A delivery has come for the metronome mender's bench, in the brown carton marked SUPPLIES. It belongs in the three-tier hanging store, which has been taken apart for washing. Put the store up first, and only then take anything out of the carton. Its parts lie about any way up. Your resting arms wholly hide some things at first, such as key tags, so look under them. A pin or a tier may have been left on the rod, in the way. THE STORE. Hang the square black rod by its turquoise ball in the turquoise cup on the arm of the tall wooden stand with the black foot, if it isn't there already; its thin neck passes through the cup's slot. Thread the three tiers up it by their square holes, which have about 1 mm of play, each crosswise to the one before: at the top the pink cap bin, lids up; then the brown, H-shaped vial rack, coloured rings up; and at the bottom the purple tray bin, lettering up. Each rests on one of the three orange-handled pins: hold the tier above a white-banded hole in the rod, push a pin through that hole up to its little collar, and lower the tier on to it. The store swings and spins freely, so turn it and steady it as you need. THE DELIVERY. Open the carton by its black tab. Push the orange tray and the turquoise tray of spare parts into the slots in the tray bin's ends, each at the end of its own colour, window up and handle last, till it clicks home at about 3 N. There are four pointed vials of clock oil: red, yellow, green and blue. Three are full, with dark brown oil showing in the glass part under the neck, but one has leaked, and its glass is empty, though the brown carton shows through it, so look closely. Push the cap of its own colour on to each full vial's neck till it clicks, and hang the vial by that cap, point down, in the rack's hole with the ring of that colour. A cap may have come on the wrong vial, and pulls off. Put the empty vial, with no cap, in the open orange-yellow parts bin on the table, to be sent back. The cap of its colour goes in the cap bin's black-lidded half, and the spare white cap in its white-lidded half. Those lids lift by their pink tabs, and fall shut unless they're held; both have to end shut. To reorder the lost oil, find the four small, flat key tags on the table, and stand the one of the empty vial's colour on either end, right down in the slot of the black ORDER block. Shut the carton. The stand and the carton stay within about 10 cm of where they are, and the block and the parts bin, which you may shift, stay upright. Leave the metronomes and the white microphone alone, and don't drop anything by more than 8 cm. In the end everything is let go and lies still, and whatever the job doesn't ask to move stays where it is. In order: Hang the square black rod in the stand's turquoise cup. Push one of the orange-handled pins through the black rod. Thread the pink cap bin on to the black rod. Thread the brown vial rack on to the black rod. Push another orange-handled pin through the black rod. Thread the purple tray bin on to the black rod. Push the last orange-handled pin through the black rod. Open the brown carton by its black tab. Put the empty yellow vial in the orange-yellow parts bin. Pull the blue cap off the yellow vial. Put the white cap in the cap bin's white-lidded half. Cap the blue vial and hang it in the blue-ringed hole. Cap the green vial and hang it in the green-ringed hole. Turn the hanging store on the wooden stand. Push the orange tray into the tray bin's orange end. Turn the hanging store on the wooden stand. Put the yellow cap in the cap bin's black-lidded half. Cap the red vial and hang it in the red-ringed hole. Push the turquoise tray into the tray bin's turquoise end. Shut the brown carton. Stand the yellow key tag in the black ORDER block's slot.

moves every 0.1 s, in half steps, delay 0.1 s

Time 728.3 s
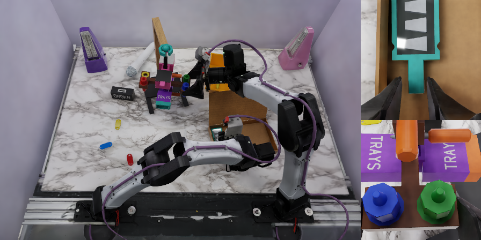C559 R509689403403523511512502599070 L546722359483561578598502519020

L502528501
L499532502
L497536501501500498500
L496532500
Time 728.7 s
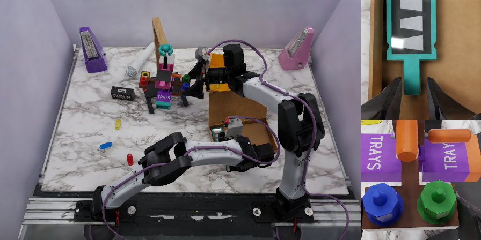C559 R509689403403523511512502599070 L547724359484561578598501519020

L497524501
L500514500
L500512500
L497512501
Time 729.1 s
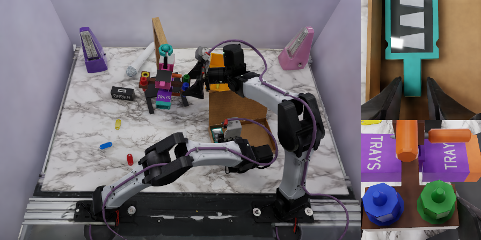C559 R509689403403523511512502599070 L547726359484561578598501519020

L497512501
L497510501
L497506501
hold
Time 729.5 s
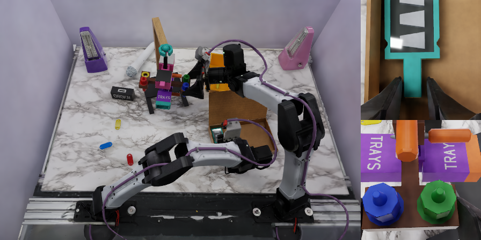C559 R509689403403523511512502599070 L547727359484561578598500519020

L498504499
L496502498
L496500498
hold
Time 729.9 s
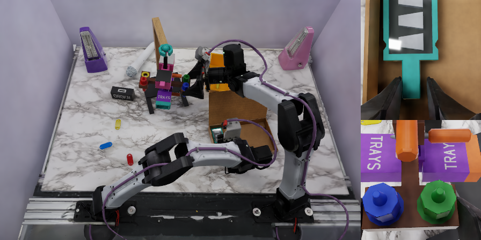C559 R509689403403523511512502599070 L547727359485560579598500519020

L496500498
L496500498
L497500496
L496500498
L496500498
L496500498
hold
L496500498497500501485
L497500496497500501485
L495500497498500504490
L495500497498500504492
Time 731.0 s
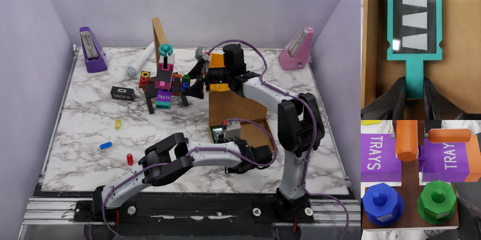C559 R509689403403523511512502599070 L547727359485560579598499519014

L495500497498500504492
L496500498497500501492
L496500498
L496500498
L497500496
L496500498
L496500498
L497500496
hold
L496500498
L499468497
L503436499501500498490
L502424501500500500490
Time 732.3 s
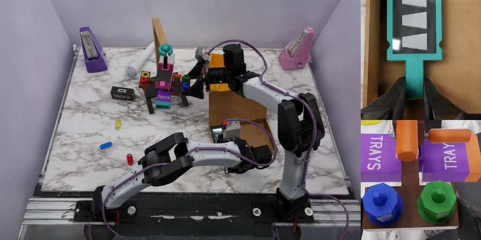C559 R509689403403523511512502599070 L546727359484561578598501519014

L507414504
L513420509508500493490
L513428513513500491490
L516436517513500491490
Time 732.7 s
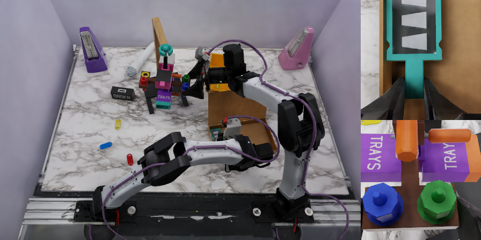C559 R509689403403523511512502599070 L545724357482565574598506519014

L518440518516500490490
L520440519517500488490
L520442519517500488490
L520446519517500488490
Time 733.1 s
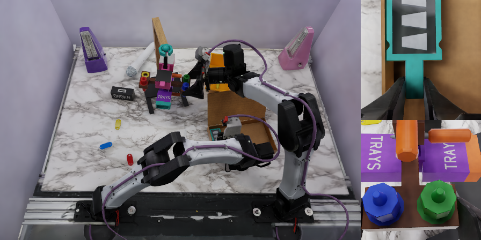C559 R509689403403523511512502599070 L544722356481565574598506519014

L518454518516500490490
L513472515513500493490
L507490508508500497490
L504504504
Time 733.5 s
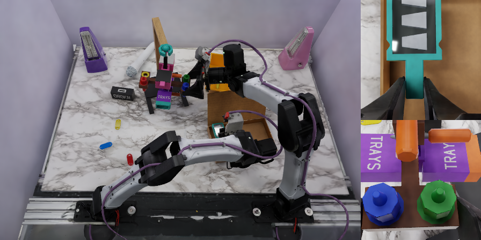C559 R509689403403523511512502599070 L546715358484562577598501520014

L506508501
L507508499
L505510498
L503510499
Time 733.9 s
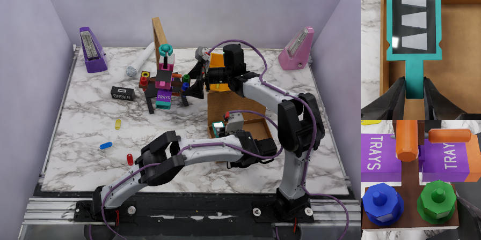C559 R509689403403523511512502599070 L546715359484560578598501520014

L503510499
L501510498
L499510497
L499510497
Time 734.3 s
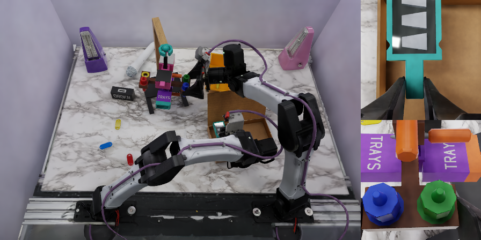C559 R509689403403523511512502599070 L547715359485560578598499520014

L498510499
L498510499
L498510499
L499510497
L499508497
L499508497
L499508497
L498506499
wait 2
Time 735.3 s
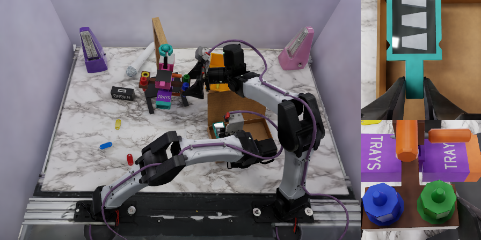C559 R509689403403523511512502599070 L546716359484560578598500520014

hold
L473494487500504500490
L445490475500508500490
L422480468502510501490
L426446470503512490490
L427440468500512491490
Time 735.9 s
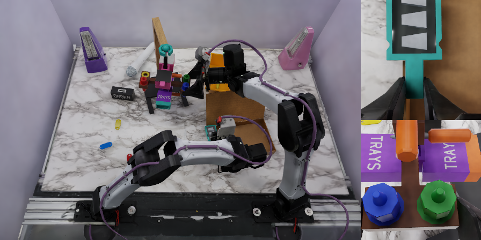C559 R509689403403523511512502599070 L537718357483560578598505518014

L435444470501514489490
L436450477501514489490
L430458483500514491490
L427462490500514491490
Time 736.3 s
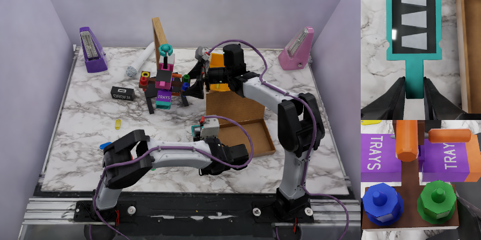C559 R509689403403523511512502599070 L523712353487560579599504513014

L451470496500510491490
L449472504502512492490
L443474507501514494490
L423478506500518496490
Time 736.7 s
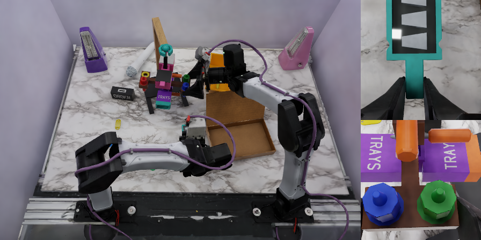C559 R509689403403523511512502599070 L513708352492559580600503508014

L420468512501520494490
L428462515502522492490
L431468517503522495490
L437472518502522496490
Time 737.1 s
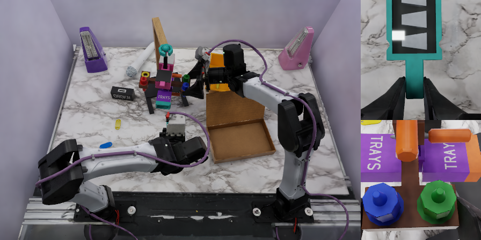C559 R509689403403523511512502599070 L498705353497559581600502502014

L446478518502522496490
L459480520502522496490
L478486513500520496490
L497492519499516497490
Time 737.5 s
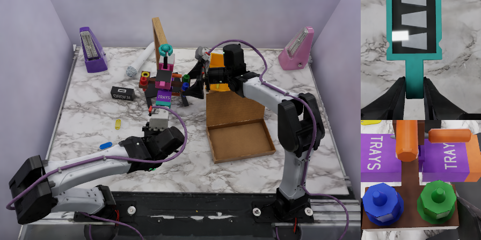C559 R509689403403523511512502599070 L486701356502558581600502496014

L511498523499514497490
L513502527499512497490
L517490533501510494490
L520480537503508490490
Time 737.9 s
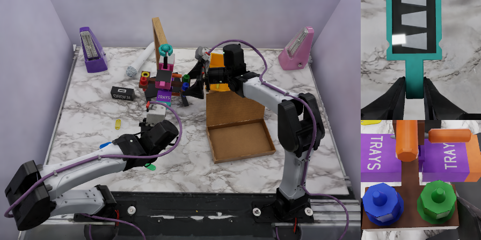C559 R509689403403523511512502599070 L484701359503560580600504493014

L521476530503506490490
L525474521505506489490
L530472517506508487490
L527474513506506487490
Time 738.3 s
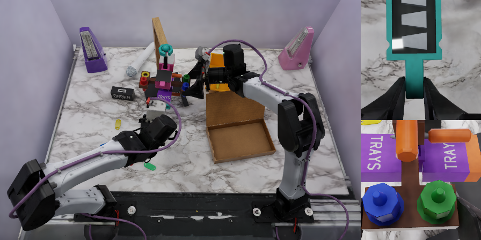C559 R509689403403523511512502599070 L484702362502561579600506492014

L525474512507506486490
L525474512506504487490
L521476511506504487490
L516480508504502491490
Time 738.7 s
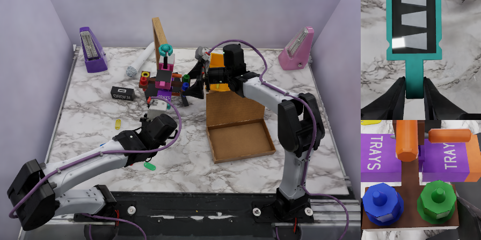C559 R509689403403523511512502599070 L485701362505560580599503491014

L509490504503502495490
hold
hold
hold
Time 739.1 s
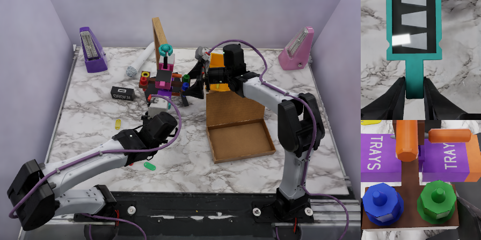C559 R509689403403523511512502599070 L487699363508558581599500489014

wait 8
L496502498
L496502498
L496502498
L498504499
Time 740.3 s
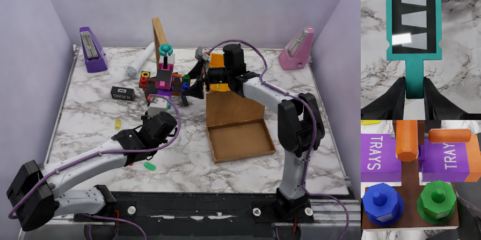C559 R509689403403523511512502599070 L487698363509558581599500489014

L498504499
L498504499
L500508504
L503510508
L506510510
L507510508
L510508507
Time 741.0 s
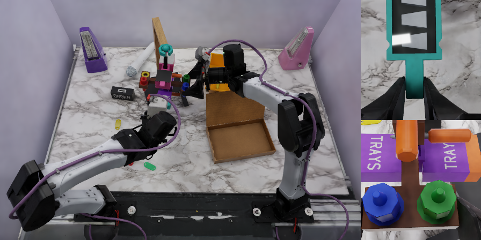C559 R509689403403523511512502599070 L487699364508558581600501490014

L509504504
L509504504
L509504504
L509504504
L507504504
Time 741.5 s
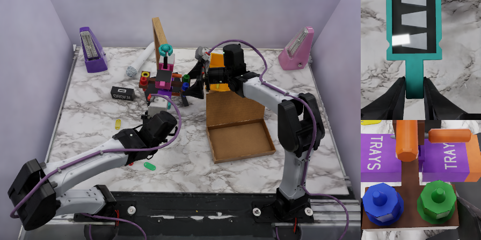C559 R509689403403523511512502599070 L487699364508558581600501490014

L505504503
hold
hold
hold
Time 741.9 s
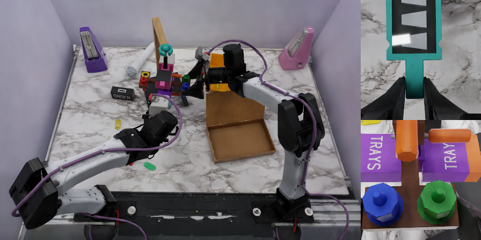C559 R509689403403523511512502599070 L488699365508558581599500490014

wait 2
L499502502
L499502506
L500502509
L503500513
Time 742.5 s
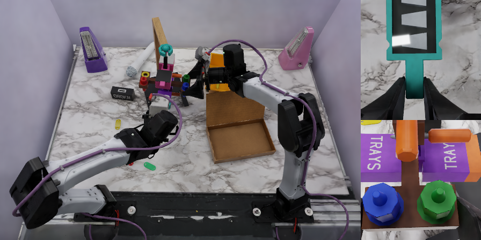C559 R509689403403523511512502599070 L488700365508559581599501490014

L504496513
L505494516
L507490517
L509488518
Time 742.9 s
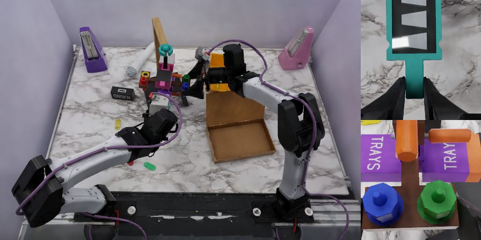C559 R509689403403523511512502599070 L487701367507559580599502490014

L509486513
L509486509
L508486506
L508486506
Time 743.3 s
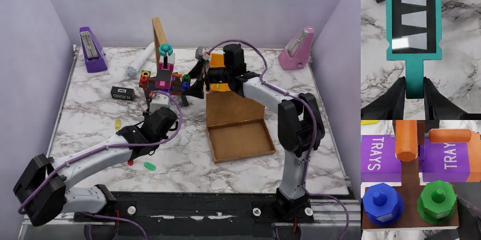C559 R509689403403523512513502599070 L487701368507559580599502490014

L507486504
L507488504
L505492503
L502496501
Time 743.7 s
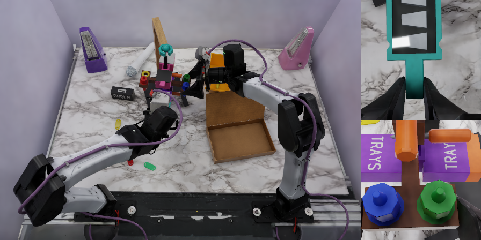C559 R509689403403523512513502599070 L488700369508559581599501490014

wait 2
L501498507
L501498512
L502498519
L503498521
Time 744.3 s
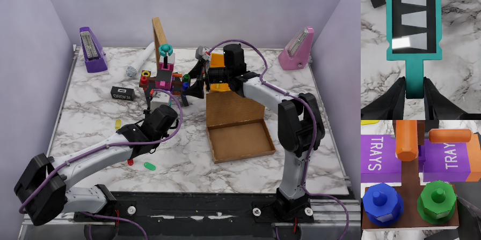C559 R509689404403523512513502599070 L488700369508559580599501489014

L504498524
L503494526
L505494527504498496490
L505494527
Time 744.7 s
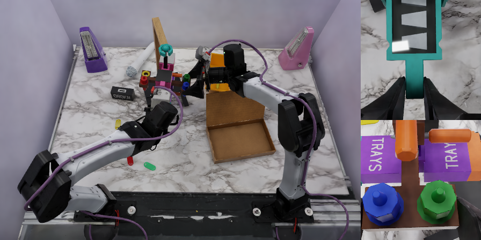C559 R509689404403523512513502599070 L488701372508560580599501489014

L504494520
L503494521
L503496521
L504496520
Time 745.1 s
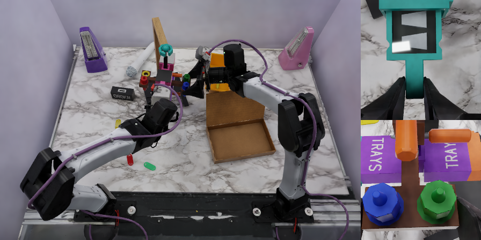C559 R509689404403523512513502599070 L489701374508560580599500489014

L502496514
L501494507
L501494507
L501494507
